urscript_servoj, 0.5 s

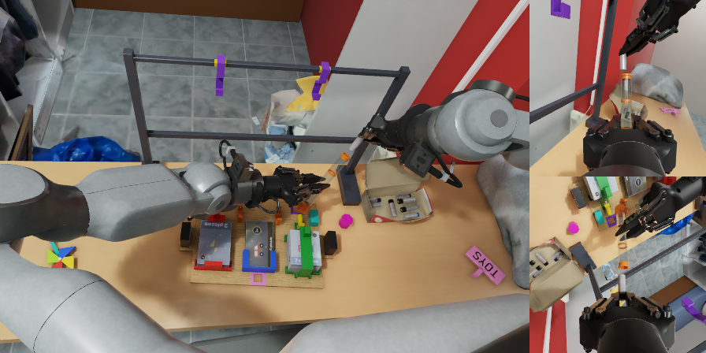R joints 49 33 -70 128 -17 -17 -77, 483 -143 268, 58 4 -81, 42 84 34, 14. L joints 153 45 -88 -101 -84 -13 19, 440 -74 164, 17 -95 -26, -95 -23 21, 21. Camera 15 232 873, 53 -20 -83, -16 -98 14
servoj([0.8505, 0.5775, -1.2266, 2.2270, -0.2903, -0.3052, -1.3365]) # right
rq_move(216) # right
servoj([2.6714, 0.7811, -1.5298, -1.7681, -1.4648, -0.2260, 0.3353]) # left
rq_move(196) # left

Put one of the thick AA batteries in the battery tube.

servoj([0.8595, 0.6012, -1.2286, 2.2487, -0.3036, -0.3200, -1.3471]) # right
rq_move(255) # right
rq_move(232) # left
